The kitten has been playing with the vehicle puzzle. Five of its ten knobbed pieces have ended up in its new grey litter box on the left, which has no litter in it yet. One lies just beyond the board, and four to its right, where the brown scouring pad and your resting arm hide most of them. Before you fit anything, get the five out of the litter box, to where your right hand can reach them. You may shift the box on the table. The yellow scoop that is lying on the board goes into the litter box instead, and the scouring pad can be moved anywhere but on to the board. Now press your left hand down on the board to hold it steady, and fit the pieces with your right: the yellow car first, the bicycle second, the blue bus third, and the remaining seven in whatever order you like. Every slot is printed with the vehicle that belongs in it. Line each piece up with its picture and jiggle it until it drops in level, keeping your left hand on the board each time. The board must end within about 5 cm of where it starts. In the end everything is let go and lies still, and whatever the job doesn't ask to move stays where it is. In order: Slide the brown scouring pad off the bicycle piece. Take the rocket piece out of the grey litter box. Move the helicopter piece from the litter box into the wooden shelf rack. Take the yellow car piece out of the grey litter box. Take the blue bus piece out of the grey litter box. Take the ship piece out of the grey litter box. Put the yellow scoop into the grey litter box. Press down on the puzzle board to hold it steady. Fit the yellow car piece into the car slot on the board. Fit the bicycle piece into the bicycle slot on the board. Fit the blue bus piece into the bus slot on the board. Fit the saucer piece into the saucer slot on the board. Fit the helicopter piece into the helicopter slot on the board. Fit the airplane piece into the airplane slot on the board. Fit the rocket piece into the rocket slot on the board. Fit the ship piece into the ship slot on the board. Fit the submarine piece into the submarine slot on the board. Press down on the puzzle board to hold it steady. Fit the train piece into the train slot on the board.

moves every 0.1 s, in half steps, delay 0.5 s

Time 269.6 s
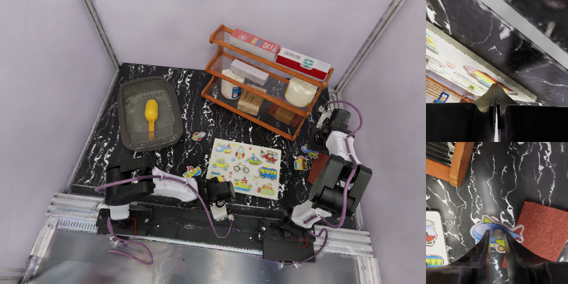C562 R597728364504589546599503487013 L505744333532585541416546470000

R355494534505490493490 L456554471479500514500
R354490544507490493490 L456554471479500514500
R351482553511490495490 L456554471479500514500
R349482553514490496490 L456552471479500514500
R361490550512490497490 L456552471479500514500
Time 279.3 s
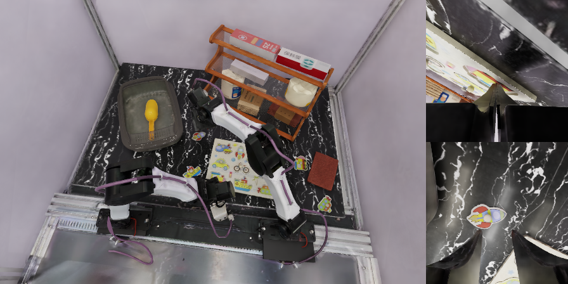C562 R487732390483589542595504531034 L505744333532585541416546470000

R515518490497504492500 L456554471479500514500
R515516490497504492500 L456552471479500514500
R515516490497504492500 L456554471479500514500
R515516490497502492500 L456552471479500514500
R515516490497502492500 L456554471479500514500
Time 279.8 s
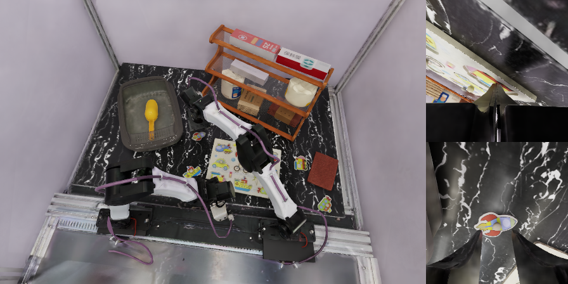C562 R484736390487592536596502528034 L505744333532585541416546470000

R515516490497502492500 L456552471479500514500
R513512491497502492500 L456552471479500514500
R509508493 L456554471479500514500
R506502495 L456554471479500514500
R503502494 L456554471479500514500
R501502494 L456552471479500514500
R501502494 L456552471479498514500
R500502496 L456552471479500514500
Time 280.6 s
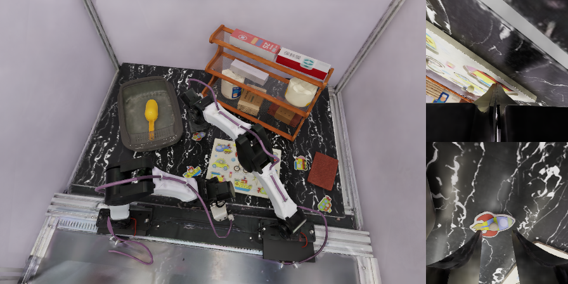C562 R485738390490593536596500527034 L505744333532585541416546470000

L456554471479500514500
L456554471479500514500
L456552471479500514500
L456554471479500514500
L456554471479500514500
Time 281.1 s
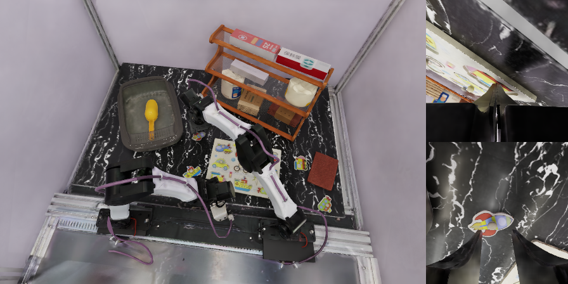C562 R486738389491593535596499527034 L505744333532585541416546470000

R498496502 L456554471479500514500
R498496502 L456554471479500514500
R498496502 L456554471479500514500
R492496499503500506500 L456552471479500514500
R487498495503498508500 L456552471479500514500
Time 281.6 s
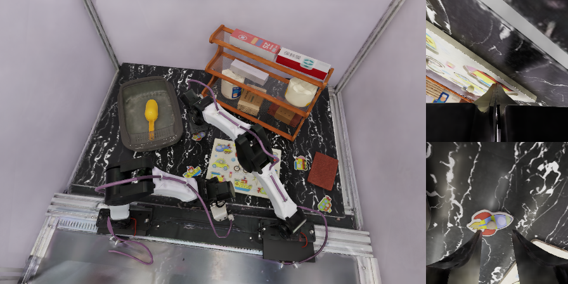C562 R486739389492593535596499527034 L505744333532585541416546470000

R488504497503498508500 L456554471479500514500
R488502497503498508500 L456552471479500514500
R486494504505498509500 L456554471479500514500
R486496504505498509500 L456552471479500514500
R488496503503498508500 L456554471479500514500
R488494503503498508500 L456554471479500514500
R488494503503498508500 L456554471479500514500
R490496503503498508500 L456552471479500514500
